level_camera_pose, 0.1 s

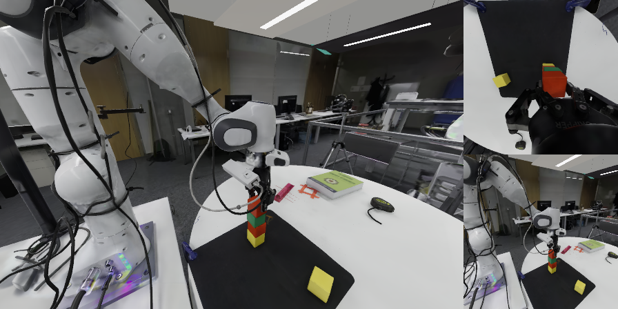R 81 360 420, 0 100 -1, -52 1 85, 56. Camera 540, -1 37 93, 100 3 0
R520590355500600499448501585056

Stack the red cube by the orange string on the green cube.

R521590356500600500449500586086
